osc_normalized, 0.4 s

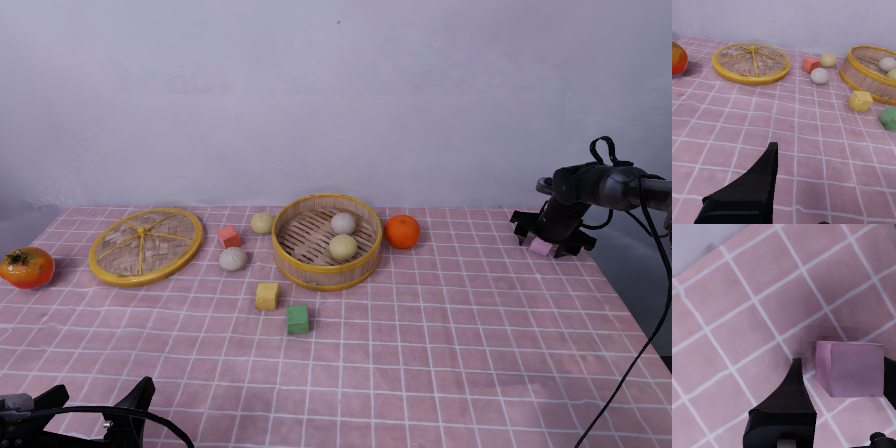R 498 -409 16, 29 -22 -93, -58 -81 1, 61. L 169 289 122, 90 -4 -42, 1 -99 12, 100. Camera 13 26 522, 74 -1 -67, -1 -100 0

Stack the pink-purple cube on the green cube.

[-0.001, 0.005, 0.004, 0.001, -0.004, 0.001, -0.21, 0.000, 0.000, 0.000, 0.000, 0.000, 0.000, -1.00]
